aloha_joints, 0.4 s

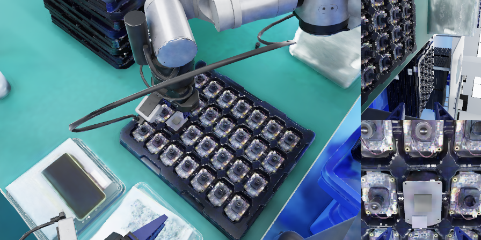R joints -82 -28 71 -65 -75 83 -125, 439 -77 79, 0 1 -100, 100 0 0, 53. L joints -63 84 -104 -95 10 -60 -37, 265 160 180, 1 -95 -31, 0 -31 95, 27. Camera 170 218 701, 34 -39 -86, -76 -66 0
[-1.107, 1.474, -1.808, -1.652, 0.171, -1.050, -0.647, 0.26, -1.424, -0.490, 1.234, -1.137, -1.317, 1.443, -2.179, 0.51]

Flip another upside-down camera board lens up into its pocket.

[-1.107, 1.474, -1.808, -1.652, 0.171, -1.050, -0.647, 0.27, -1.407, -0.481, 1.248, -1.131, -1.298, 1.416, -2.182, 0.52]
